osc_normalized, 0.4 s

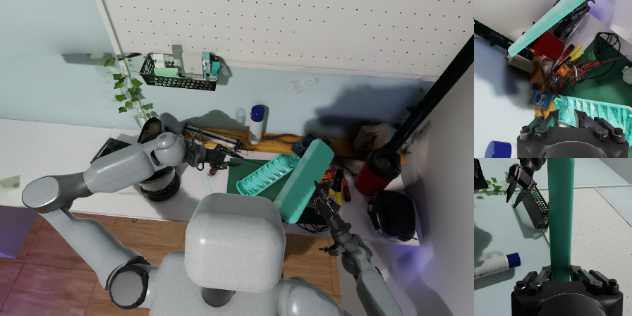R 383 -284 259, 69 57 45, -25 -40 88, 29. L 459 -24 252, 30 -78 -55, -64 26 -72, 26. Camera -114 -40 1119, 56 3 -83, 9 -100 2

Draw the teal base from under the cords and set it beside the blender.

[0.000, 0.005, 0.009, 0.005, -0.001, 0.007, 1.00, -0.018, -0.010, -0.285, 0.382, 0.143, -0.076, 0.41]
